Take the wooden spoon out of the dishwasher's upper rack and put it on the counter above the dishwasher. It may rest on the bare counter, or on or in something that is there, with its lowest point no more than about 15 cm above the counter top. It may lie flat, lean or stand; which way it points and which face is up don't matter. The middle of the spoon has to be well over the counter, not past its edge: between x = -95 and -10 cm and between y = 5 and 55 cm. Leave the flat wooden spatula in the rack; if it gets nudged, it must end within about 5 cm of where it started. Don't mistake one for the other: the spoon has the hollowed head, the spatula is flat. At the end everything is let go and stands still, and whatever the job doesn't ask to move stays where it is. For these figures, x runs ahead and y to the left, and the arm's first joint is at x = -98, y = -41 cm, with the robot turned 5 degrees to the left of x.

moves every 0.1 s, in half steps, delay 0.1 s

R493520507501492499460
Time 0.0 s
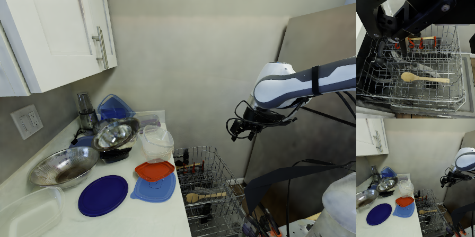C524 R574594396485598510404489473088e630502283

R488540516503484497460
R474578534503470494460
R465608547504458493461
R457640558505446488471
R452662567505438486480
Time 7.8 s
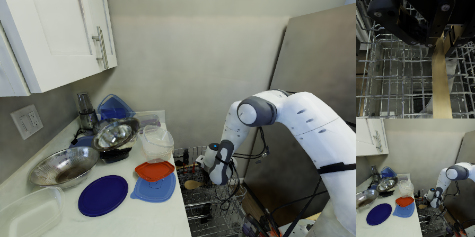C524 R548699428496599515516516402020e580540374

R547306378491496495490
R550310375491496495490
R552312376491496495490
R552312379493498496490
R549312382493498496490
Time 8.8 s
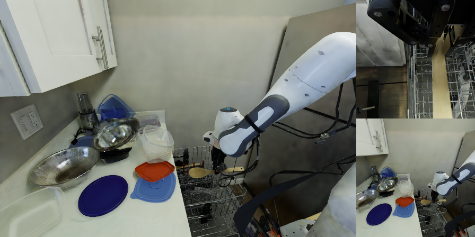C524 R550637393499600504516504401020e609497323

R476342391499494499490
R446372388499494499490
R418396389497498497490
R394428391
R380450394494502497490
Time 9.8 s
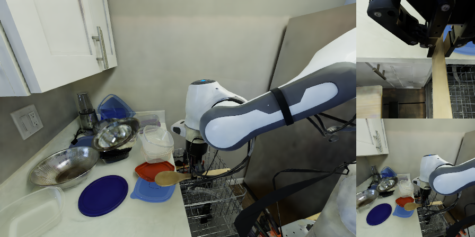C524 R513606353498600502520502402020e615496304

R346520426497502494490
R343528428
R340534429
R350542438
R362546446
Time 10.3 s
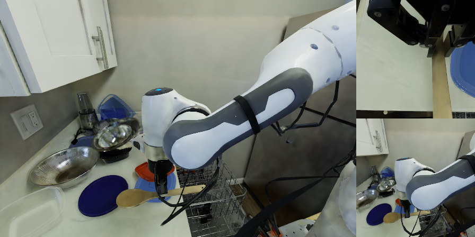C524 R485609335498600500520501402020e597499320

R390548463
R411544475500502494490
R440534491503502494490
R460524502505502494490
R479512511507500495490
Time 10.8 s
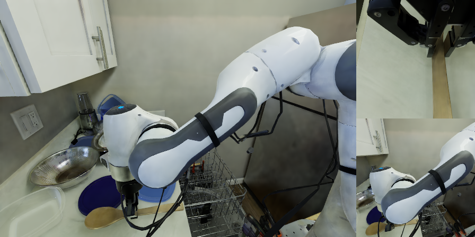C524 R466618326498600497519497402020e580508332

R492502514507500495490
R501498517508500497490
R505496518510500495490
R506498517510500495490
R506498517510500495490
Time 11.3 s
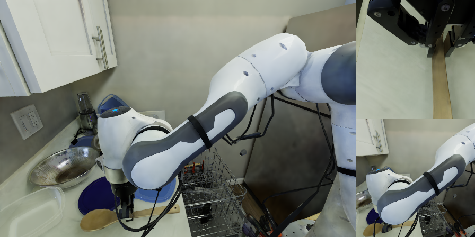C524 R464619325499600496519496402020e577510333

R503498514508500497490
R503498508
R503498506
hold
hold
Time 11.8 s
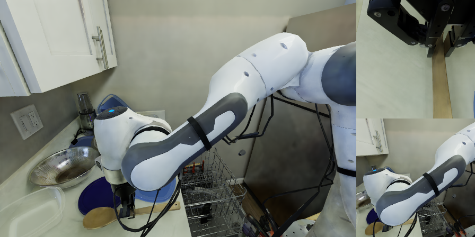C524 R464619327500600500519500402020e576510333

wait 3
R501516499
R501534499
R501558499
R500576497
R496580496
R494576495
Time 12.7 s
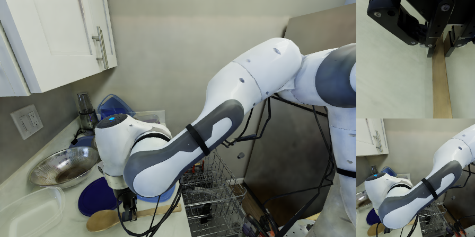C524 R465625328502600501519501402020e574512333

R493560493
R493544493496500504490
R493530493497500506490
R494522495
R494516495
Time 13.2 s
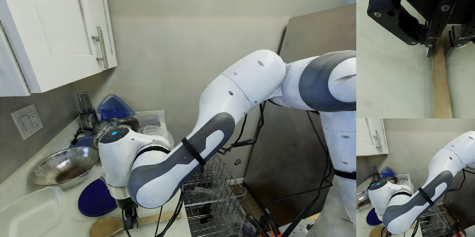C524 R465633328503600501519500402020e571515335

R494514495
R496512496
R496512496
R496512496
R495510493
R497510494
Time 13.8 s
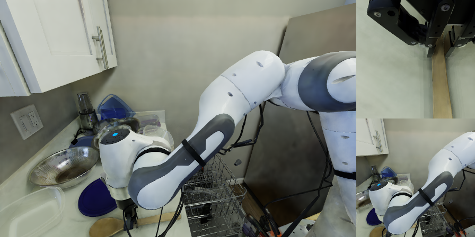C524 R465634328501600501519500402020e571515335

R500506497
hold
hold
hold
R501502499500500500521
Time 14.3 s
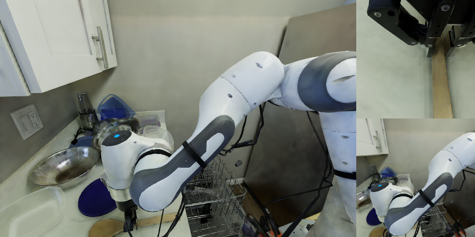C524 R464635327500600500519500402020e571515335

R501502499500500500521
R501500499500500500531
R501498501499500499523
R500476503500500500525
R499456504500500500517
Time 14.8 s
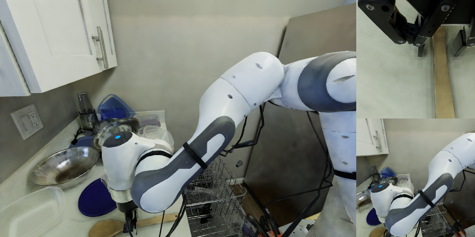C524 R465635327500600500519500402050e571515335

R500414503500500500524
R501378501499500499516
R507356498498500496525
R511348497497496494516
R514368494497494494507
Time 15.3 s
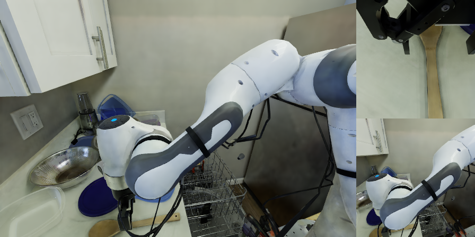C524 R463621328498600502516502401085e575511333

R515392492494494495500
R515428492494494495500
R514452494494494495500
R512472492493494493500
R511480491493494493500
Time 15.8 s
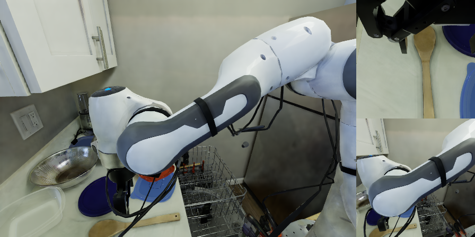C524 R463606328498600503516503401088e580507329

R511484491493494493500
R509484490493494496500
R509484490493494496500
R509484490493494496500
R508484494494494495500
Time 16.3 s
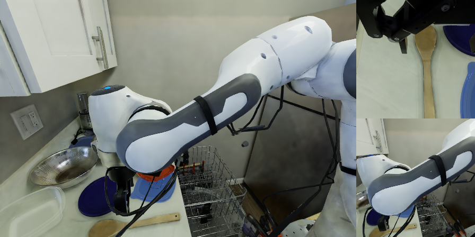C524 R464605328499600502517502401088e580507329

R506488497
R501494499
R501498499
hold
hold
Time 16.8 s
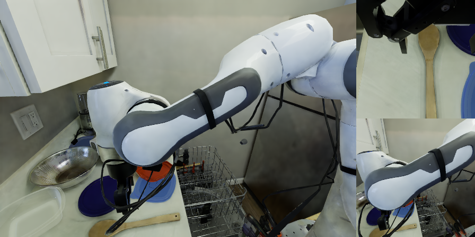C524 R464603327501600500519500402088e580507329

hold
hold
hold
hold
hold
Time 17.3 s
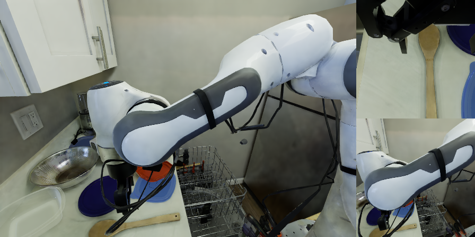C524 R464603327501600500519499402088e580507329

hold
hold
hold
hold
hold
